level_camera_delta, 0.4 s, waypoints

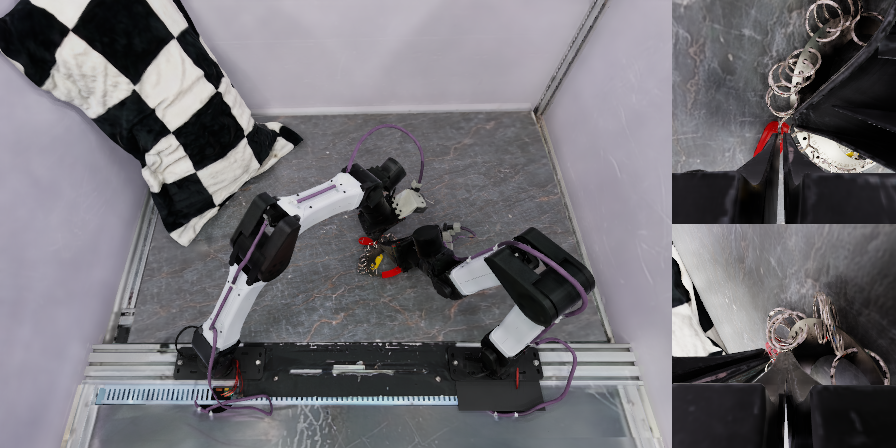R 99 940 457, -37 59 71, 25 81 -54, 0. L 75 926 473, 36 93 1, 29 -10 -95, 1. Camera 956, -3 88 48, 100 3 0

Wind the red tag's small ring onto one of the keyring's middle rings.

R504506500498502497500 L506486503500502490499
